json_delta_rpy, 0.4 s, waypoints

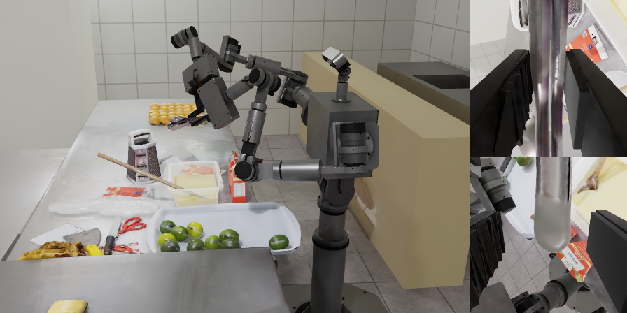R 427 14 324, -12 64 -76, 61 -55 -57, 54. L 471 106 298, 62 -53 -58, -36 46 -81, 20. Camera 514 1774 774, -10 -93 -34, -99 11 0

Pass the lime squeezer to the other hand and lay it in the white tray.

{"right": {"position": {"x": 3.2, "y": -11.1, "z": 17.2}, "rotation": {"roll": 0.0, "pitch": 0.0, "yaw": -0.1}}, "left": {"position": {"x": -0.1, "y": -1.2, "z": 5.6}, "rotation": {"roll": -0.6, "pitch": -0.6, "yaw": 0.0}, "grip": 0.00}}
